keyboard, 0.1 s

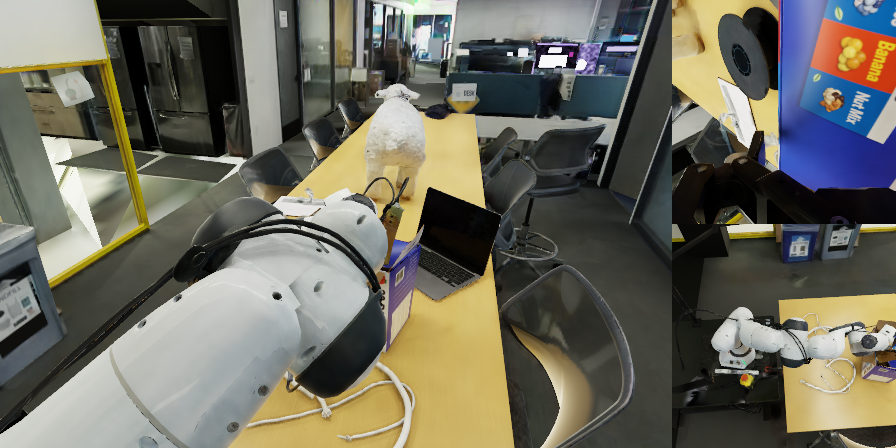R 33 511 937, -1 61 79, -30 75 -59, 88. Camera 706, 0 44 90, 100 1 0

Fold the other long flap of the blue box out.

> r10 s2 i1 l1
